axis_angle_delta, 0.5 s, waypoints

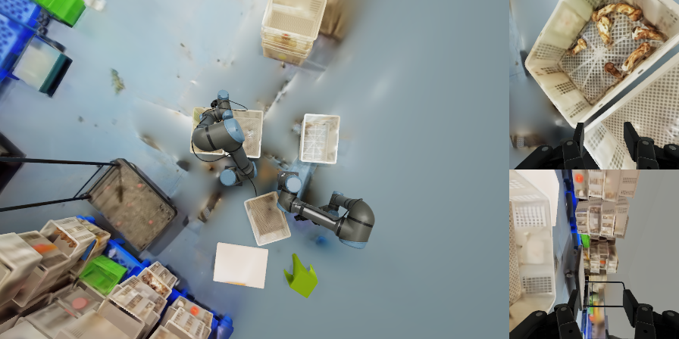R -326 -340 363, -40 92 0, 0 0 100, 56. L 458 383 399, -30 28 -91, 67 -62 -40, 50. Camera 85 6 1641, -1 4 -100, 9 -100 -4

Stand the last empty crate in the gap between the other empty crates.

right position: -0.1 0.1 -0.2; rotation: -0.52 -0.04 -0.86 1.2; gripper: 5.6
left position: -0.9 1.9 0.9; rotation: 0.02 0.00 1.00 2.5; gripper: 5.0
